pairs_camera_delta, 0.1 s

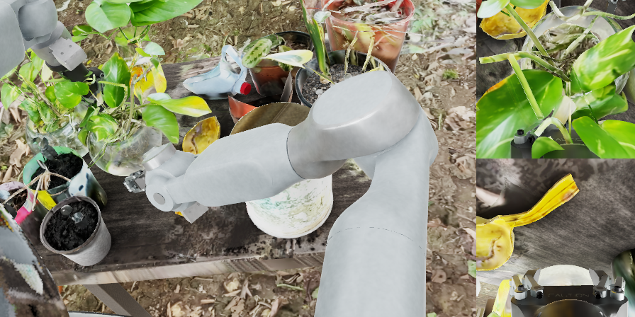R -201 19 1048, -36 -6 93, -77 59 -26, 77. L -295 -98 1089, 27 55 79, -65 71 -27, 0. Camera 867, -17 -58 -80

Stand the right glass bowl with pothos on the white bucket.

R: position x=-12 y=-27 z=-10 rotation rx=+2.7 ry=-1.7 rz=+1.1 grip=-2 | L: position x=+16 y=+11 z=-4 rotation rx=-1.4 ry=+2.2 rz=+0.8
